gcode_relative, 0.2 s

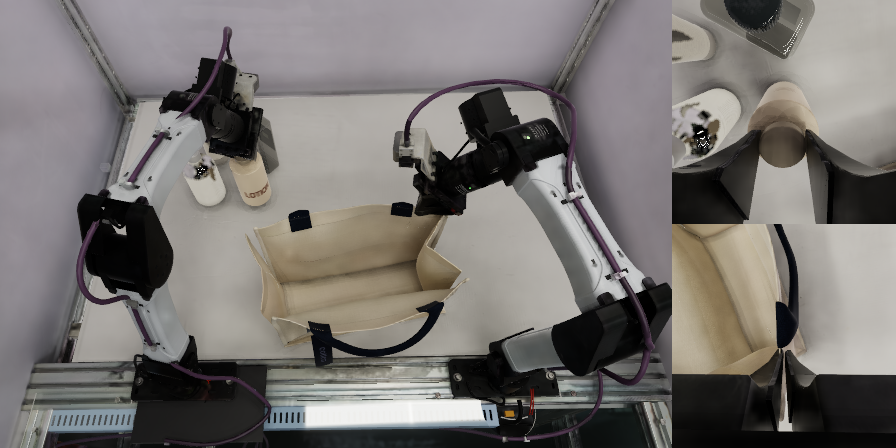R 236 -137 252, 10 70 -71, 98 -17 -3, 4. L 433 199 170, 51 -15 -85, -25 -97 1, 39. Camera -186 -8 946, 49 2 -87, -1 -100 -3

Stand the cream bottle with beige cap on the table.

T1 G91 G1 X-0.3 Y0.0 Z0.0 A0.0 B0.0 C0.0 S0.0
T2 G91 G1 X0.5 Y-0.3 Z-5.0 A0.0 B0.0 C0.0 S0.0
